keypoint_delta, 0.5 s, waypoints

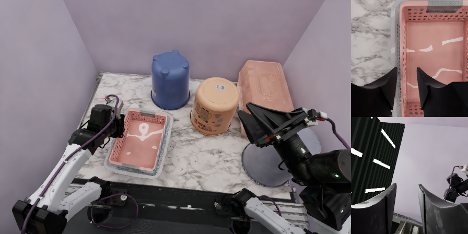R 178 355 248, -49 -28 82, -14 96 25, 38. L -239 749 419, 14 68 72, 98 -1 -18, 36. Camera 939, 2 84 54, 100 -2 0

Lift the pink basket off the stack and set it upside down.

R500500500499504501501496499 L495539512497501500506501499
